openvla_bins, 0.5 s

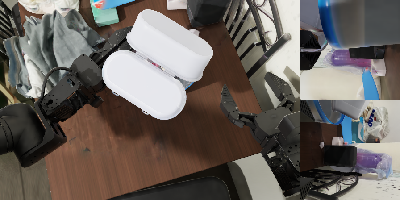R 229 -59 684, -28 -80 53, 96 -27 9, 108. L -37 -160 661, 71 -69 11, -70 -68 21, 6. Camera 777, 0 -30 -95

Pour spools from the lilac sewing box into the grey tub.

128 128 128 128 128 128 255 117 144 118 86 133 118 0
